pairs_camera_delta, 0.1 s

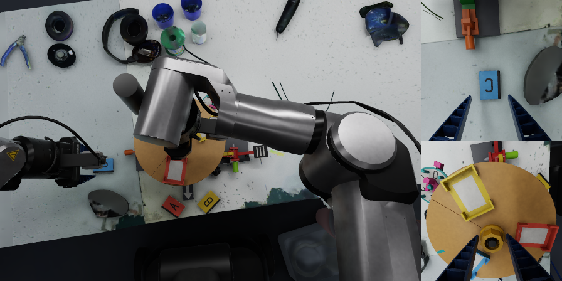R -75 -5 696, -2 18 98, -1 98 -18, 44. L -329 67 807, 33 13 94, 6 99 -16, 57. Camera 859, 0 -17 -99

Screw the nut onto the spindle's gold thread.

R: position x=-1 y=-2 z=-1 rotation rx=+0.5 ry=-4.2 rz=-24.7 grip=-1 | L: position x=+0 y=+0 z=+0 rotation rx=-0.1 ry=-0.1 rz=+0.0 grip=-1
